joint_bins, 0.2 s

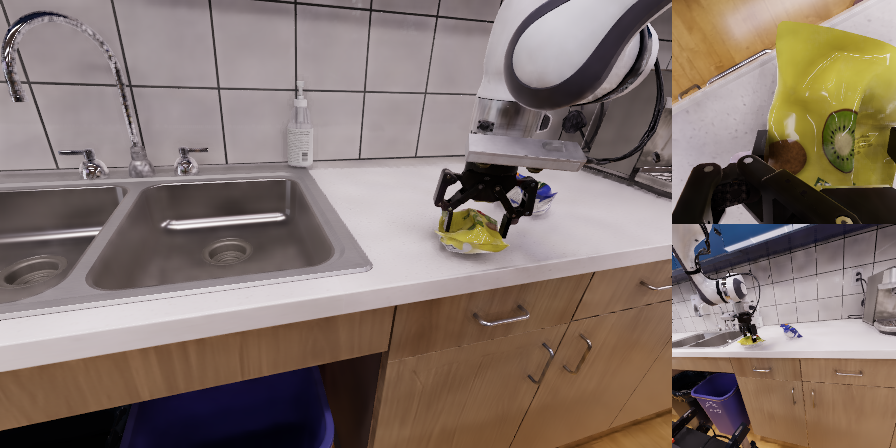R joints -20 24 28 -121 -19 141 43, 571 85 216, 0 -1 -100, 40 92 -1, 87. Camera 150 440 469, 86 -23 -45, -23 -97 5

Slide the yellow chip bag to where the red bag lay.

115 124 130 122 129 130 96 255
